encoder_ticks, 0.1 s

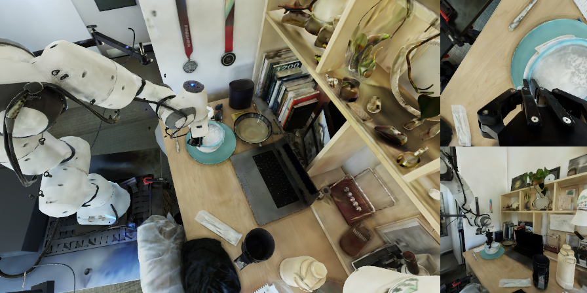R joints 0 2 24 -145 -4 144 67, 411 181 124, -4 -3 -100, 67 74 -5, 12. Camera 415 -328 954, 9 50 -86, 98 -18 0
2043,2069,2323,402,2008,3682,2815,12

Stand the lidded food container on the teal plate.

2050,2072,2328,408,1995,3715,2838,0
